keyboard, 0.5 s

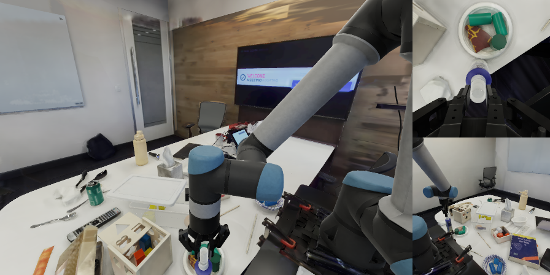R 4 447 315, 1 100 -1, 99 -1 15, 23. Camera 641, 1 34 94, 100 -2 0

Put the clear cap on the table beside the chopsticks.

> d10 r56 w18 x23
